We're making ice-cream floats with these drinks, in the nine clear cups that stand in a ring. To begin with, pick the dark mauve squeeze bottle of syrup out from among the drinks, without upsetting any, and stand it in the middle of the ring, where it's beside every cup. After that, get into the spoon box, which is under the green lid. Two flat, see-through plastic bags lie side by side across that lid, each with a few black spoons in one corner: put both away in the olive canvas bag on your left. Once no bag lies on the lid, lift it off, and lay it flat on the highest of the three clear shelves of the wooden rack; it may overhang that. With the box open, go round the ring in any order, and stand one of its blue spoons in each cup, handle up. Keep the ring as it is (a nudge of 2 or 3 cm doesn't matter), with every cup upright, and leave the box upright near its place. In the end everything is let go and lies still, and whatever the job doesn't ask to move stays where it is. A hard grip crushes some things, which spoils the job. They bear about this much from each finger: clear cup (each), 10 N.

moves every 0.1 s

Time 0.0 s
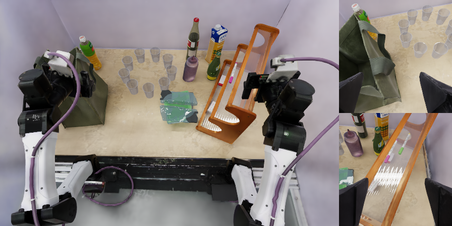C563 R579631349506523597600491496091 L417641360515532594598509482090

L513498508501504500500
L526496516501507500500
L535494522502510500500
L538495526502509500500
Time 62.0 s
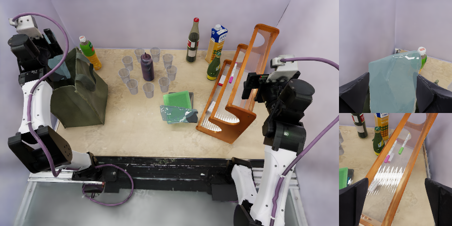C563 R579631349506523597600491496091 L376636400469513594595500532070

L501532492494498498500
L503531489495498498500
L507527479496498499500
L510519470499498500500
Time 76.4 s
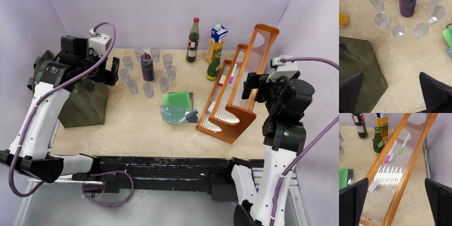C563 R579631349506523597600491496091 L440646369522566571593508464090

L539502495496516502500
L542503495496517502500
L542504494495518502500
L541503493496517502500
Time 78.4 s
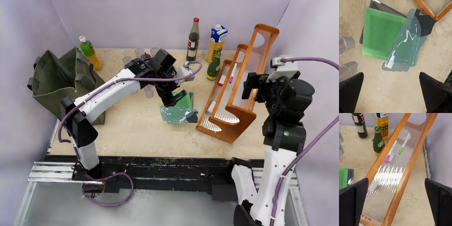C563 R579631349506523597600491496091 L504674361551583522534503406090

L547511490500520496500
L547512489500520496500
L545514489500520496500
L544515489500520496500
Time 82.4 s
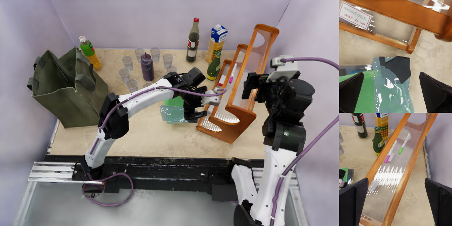C563 R579631349506523597600491496091 L531697352555583492490498401090

L498520503
L502512505502498498500
L504504508504499496500
L503505507503499497500
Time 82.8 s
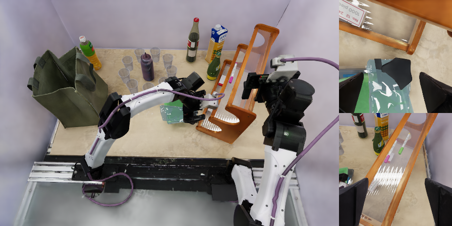C563 R579631349506523597600491496091 L531703352555583492490497401090

L501508505502499498500
L501507505502499498500
L501508505502499498500
L500510504
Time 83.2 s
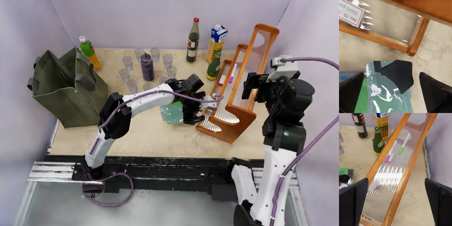C563 R579631349506523597600491496091 L531705352555583492490498401090

L501508504
L501505503
L501503504
L500503503
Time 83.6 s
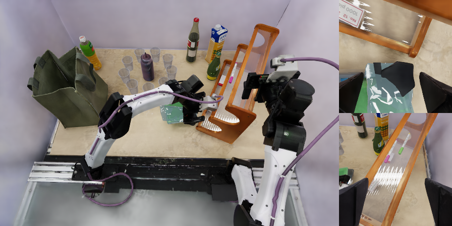C563 R579631349506523597600491496091 L531706352556582493490498401090

L499503503
L499503503
L499502502
L500500502
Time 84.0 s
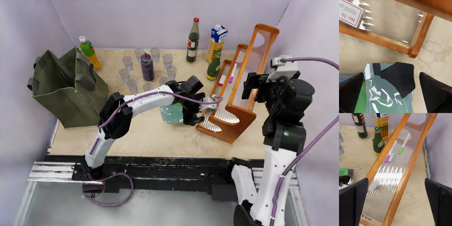C563 R579631349506523597600491496091 L531707352556582493490498401090

L500499502
L499498502
L499498501
L499498501
L499498500
L500497500
L500497500
L500497500
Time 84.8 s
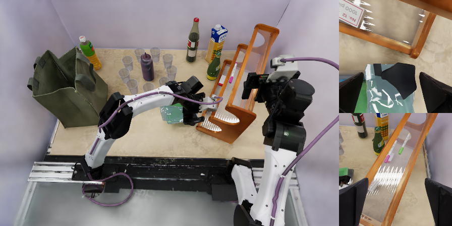C563 R579631349506523597600491496091 L531708353556582494490499401090

L500497500500500500494
L500497500500500500494
L500498500500500500488
L500497500500500500488
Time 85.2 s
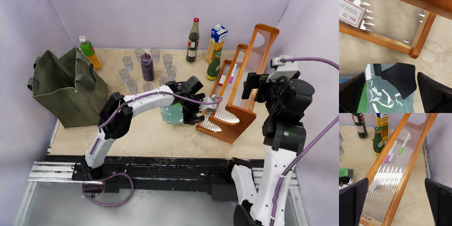C563 R579631349506523597600491496091 L531708353556582494490499401080

L500497500500500500488
L500497500500500500488
L500498500500500500488
L500498500500500500488
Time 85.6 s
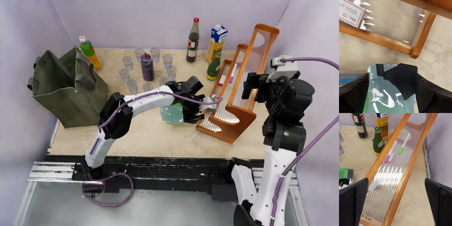C563 R579631349506523597600491496091 L531708353556582494490499401068

L500498500500500500488
L500498500500500500494
L500498500500500500494
L500491500500500500494
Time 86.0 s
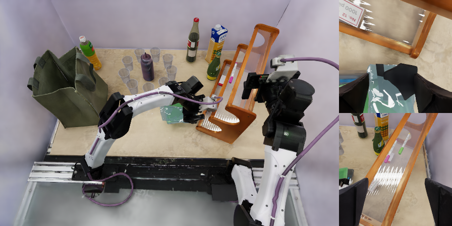C563 R579631349506523597600491496091 L531708353556583493490499401067

L500484500500500499504
L500471500
L501462500
L501460500
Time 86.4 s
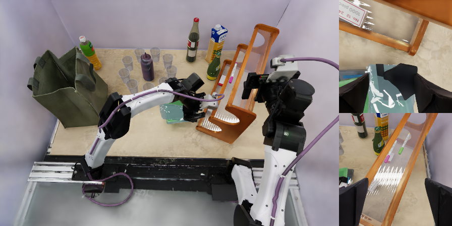C563 R579631349506523597600491496091 L531702353556583493490499401067

L500464500
L498477498
L497487497
L498491498
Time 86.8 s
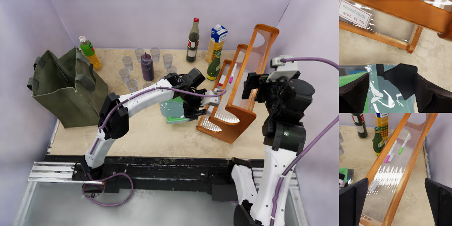C563 R579631349506523597600491496091 L531697353555583493490498401067

L500491499
L502490501
L503490501
L503490501
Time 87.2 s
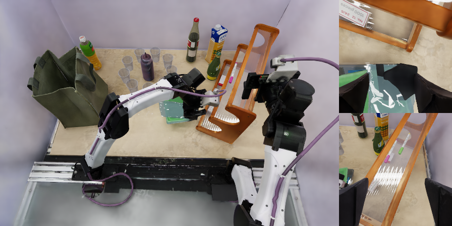C563 R579631349506523597600491496091 L531697352555583493490498401067

L503490501
L502491501
L502493501
L502497500
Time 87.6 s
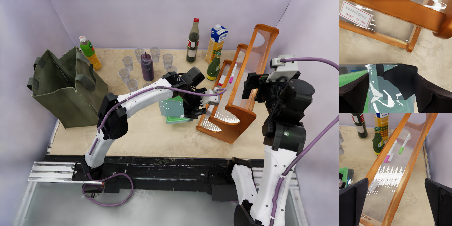C563 R579631349506523597600491496091 L531694352556582494490499401067

hold
L502503500
L501503500
L501503500
L501503500
L501502500
L501502500
L501503500
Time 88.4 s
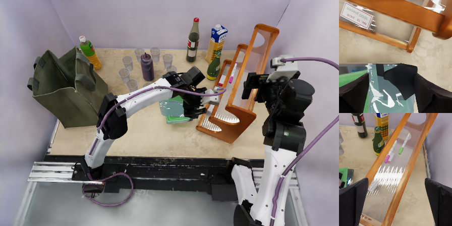C563 R579631349506523597600491496091 L531694353557582494490500400067

L501503500
L489484506502494499500
L476465512504487498500
L463448518506482496500
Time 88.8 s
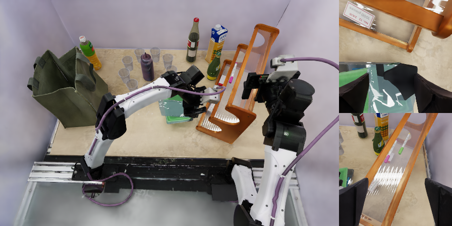C563 R579631349506523597600491496091 L530690353558581497494500400067

L453436523509478495500
L448436524510477494500
L447446523509476496500
L446458521508477497500
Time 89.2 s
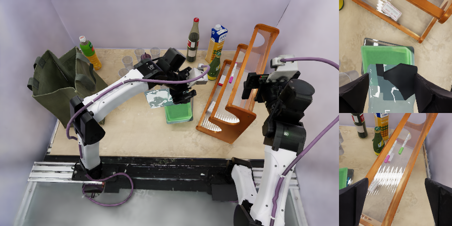C563 R579631349506523597600491496091 L516666360566573517515509402067

L445463522508476498500
L442466521508476497500
L441463522509476496500
L439461520510476495500
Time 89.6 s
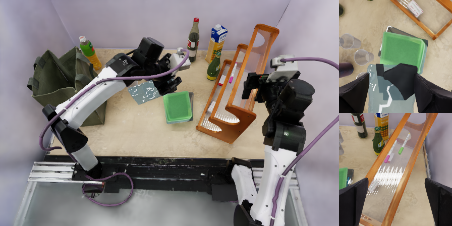C563 R579631349506523597600491496091 L500652364565567536536515408067

L440461521510476494500
L439464520511476494500
L439466520511476493500
L438468519511475493500
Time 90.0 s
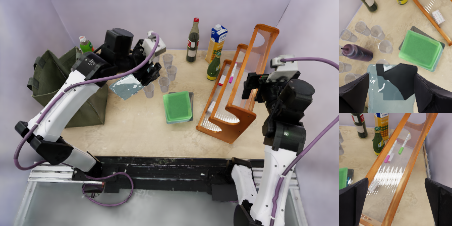C563 R579631349506523597600491496091 L482637368561555556556520419067

L438468518511475493500
L439468518512475492500
L439470517512475492500
L440472517513475492500
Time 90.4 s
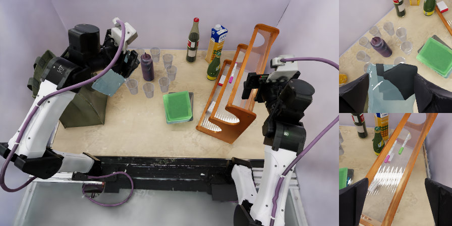C563 R579631349506523597600491496091 L463625371552541575574522436067

L440472517513476492500
L445476516513477493500
L450478516512479493500
L459484515510482494500
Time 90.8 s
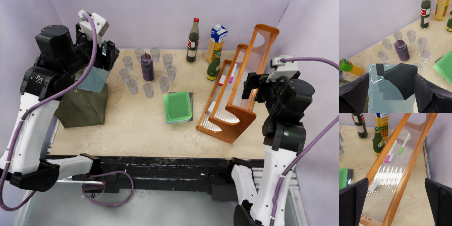C563 R579631349506523597600491496091 L447615372539527588587522455067

L459485515509482495500
L457485515510482495500
L459487514509482495500
L456486513510482495500
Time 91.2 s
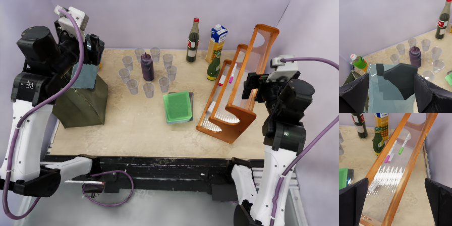C563 R579631349506523597600491496091 L436610373527517595593520470067

L455484512511482494500
L457486513510483495500
L456486512510482495500
L456486512511482495500
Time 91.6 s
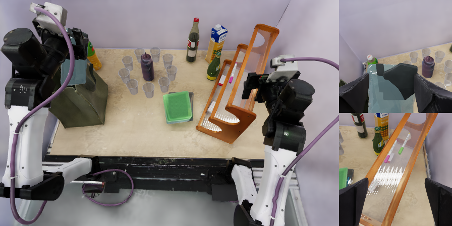C563 R579631349506523597600491496091 L424604374514506599597517486067

L457489512510483495500
L452490511510482495500
L450489511511482495500
L452490510511483495500
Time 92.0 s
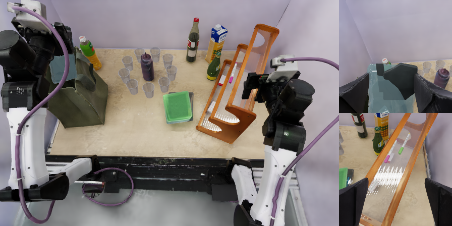C563 R579631349506523597600491496091 L411600375498496600599513502067

L451492510511483495500
L450493509511483495500
L449494508511483495500
L447501508510483495500
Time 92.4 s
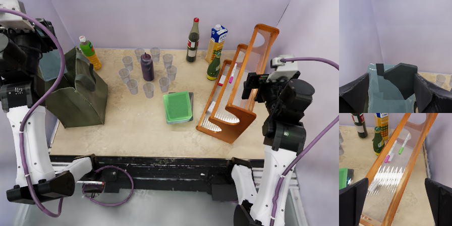C563 R579631349506523597600491496091 L398597376483487598598508518067

L447508509510484495500
L455512510508486495500
L466525511506490496500
L476532511505492497500
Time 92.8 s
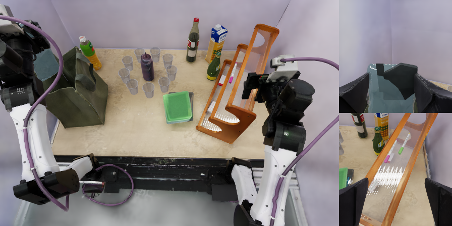C563 R579631349506523597600491496091 L387601377473482595596502528067

L479539511503493498500
L482536507502494499500
L485525504504494500500
L488518502504495500500
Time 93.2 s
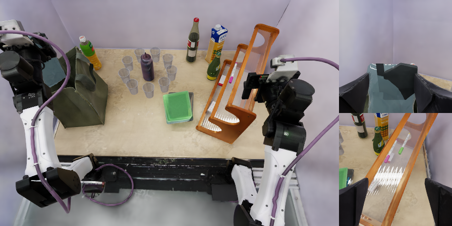C563 R579631349506523597600491496091 L385613379471484594596501530067

L490515501504495500500
L490513502503495500500
L490515502502495500500
L490515503501495500500
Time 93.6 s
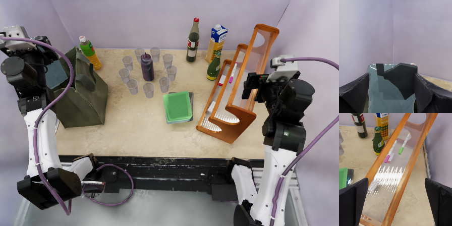C563 R579631349506523597600491496091 L385616379471482594596501530067

L490516503501495500500
L490515502501495500500
L490516502501495499500
L490512502500495499500
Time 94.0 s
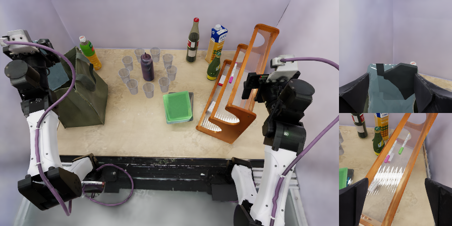C563 R579631349506523597600491496091 L385619379471482594596501530067

L490509502500495499500
L490508502500495500500
L490508502500495500500
L490507502500495499500
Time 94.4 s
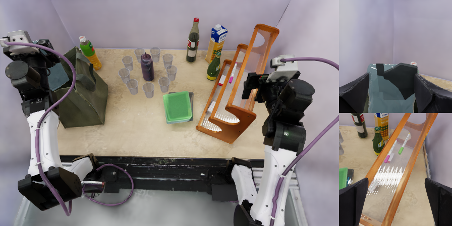C563 R579631349506523597600491496091 L384619379470481594595501531067

L491508502500496499500
L493507502500497499500
L495507503
L497506503
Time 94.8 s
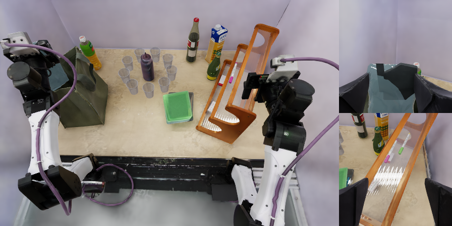C563 R579631349506523597600491496091 L383620379467481592594500534067

L498503502
hold
hold
hold
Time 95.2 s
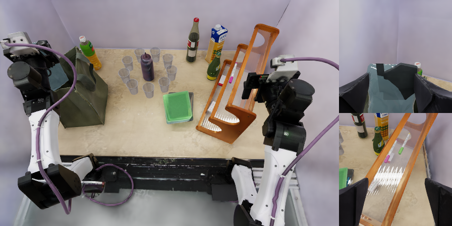C563 R579631349506523597600491496091 L382621380466481592594500534067

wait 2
L505511490492501497509
L509523481485501495500
L509522481486500495500
L511526477482500493500
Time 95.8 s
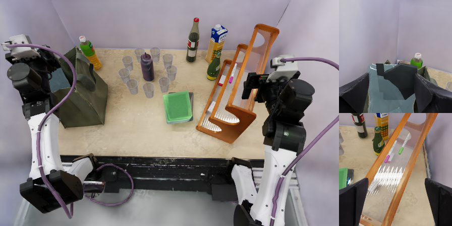C563 R579631349506523597600491496091 L383625376466490593594500535067

L511531477480501492500
L510540478475501490500
L511541477473501490500
L510539479473501490500
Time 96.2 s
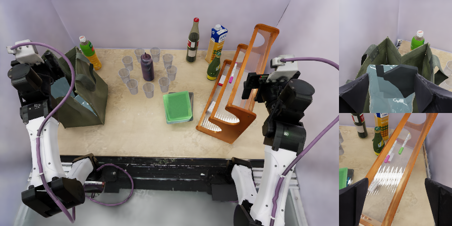C563 R579631349506523597600491496091 L385636371465512593594499535068

L510540481472501489500
L508543487472501489500
L506546491471501489500
L502548500474501490500
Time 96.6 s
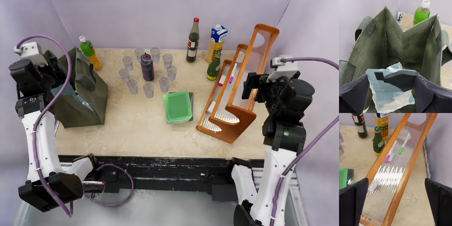C563 R579631349506523597600491496091 L385647369467537587594499535068

L500547506477502492500
L497540514484502495500
L495531518490502497500
L495521519496502499500
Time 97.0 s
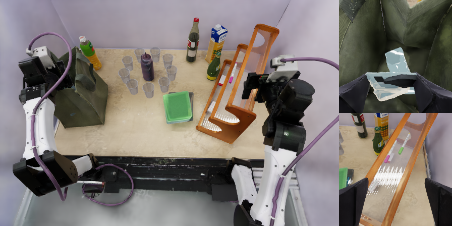C563 R579631349506523597600491496091 L384662373471555578593499536068

L497509515
L498507514
L498508513502502502500
L498511513
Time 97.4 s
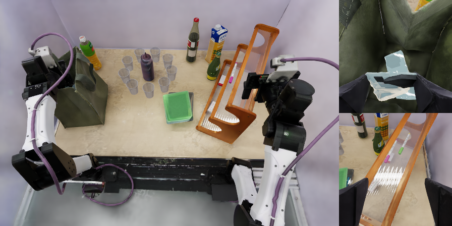C563 R579631349506523597600491496091 L382665376471555578593499536068

L499512512
L500510510
L500507509
L500505508
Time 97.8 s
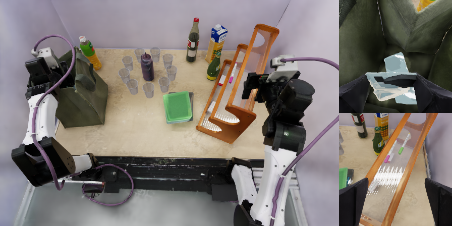C563 R579631349506523597600491496091 L381669379471555578593499536068

L500506508
L500507507
L501506505
L502504504
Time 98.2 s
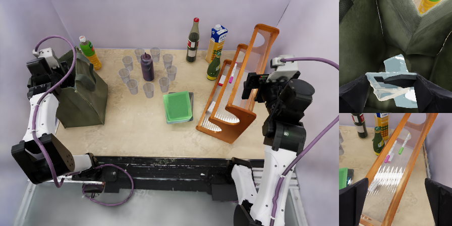C563 R579631349506523597600491496091 L381671380471554579593499536068

L503502503
L502501502
L502501501
L502502501
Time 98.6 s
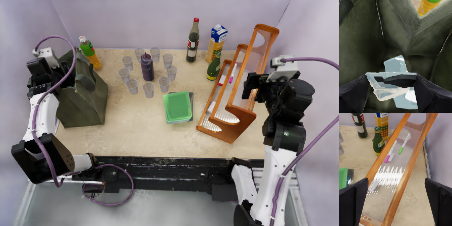C563 R579631349506523597600491496091 L381671381471554579593499536068

L503502501
L502502501
hold
hold
hold
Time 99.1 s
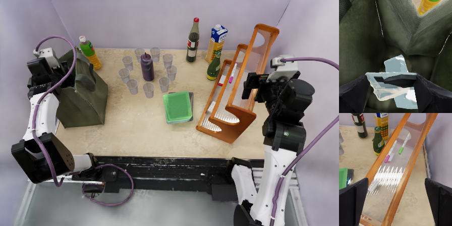C563 R579631349506523597600491496091 L381671381471554579594499535068

hold
hold
hold
hold
L500500499501500500523
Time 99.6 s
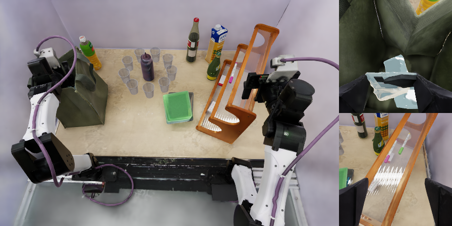C563 R579631349506523597600491496091 L381671381471554579594500535070

L500500499501500500523
L500500499501500500518
hold
L500498499
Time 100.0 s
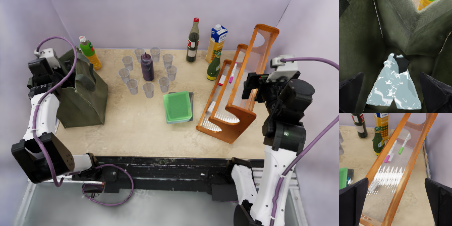C563 R579631349506523597600491496091 L381671381471554579594500535090

L500498499
hold
L504477491
L507456482
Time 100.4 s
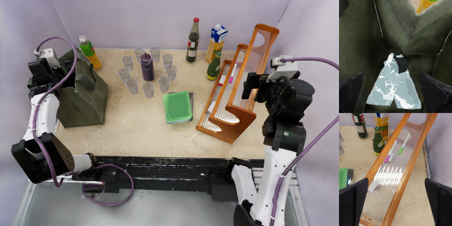C563 R579631349506523597600491496091 L381671380471554579594500535090

L511436473
L513420468
L521426465503501499500
L527441463501502497500
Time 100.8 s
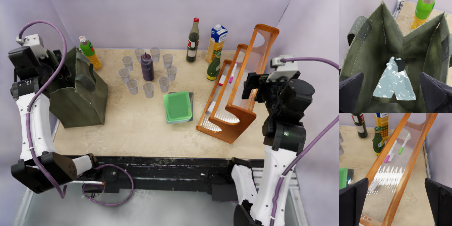C563 R579631349506523597600491496091 L384646374469546583594500535090

L536463469501504493500
L543475477503506491500
L545481484505506489500
L546483488507507488500
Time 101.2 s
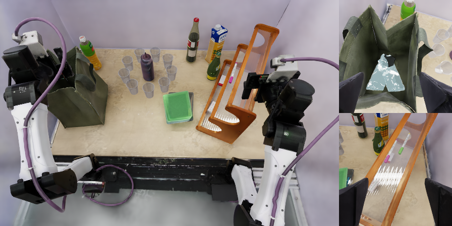C563 R579631349506523597600491496091 L395637367477543587596494528090

L546483490509507487500
L544486492510507486500
L546491494509508484493
L547496497509509483493
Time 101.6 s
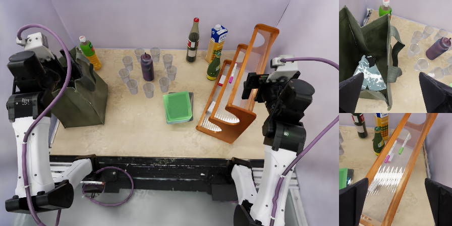C563 R579631349506523597600491496091 L409632364490536593597481518087

L541497501508508484494
L542500504508509483492
L543500505507509482493
L539500506507509483495
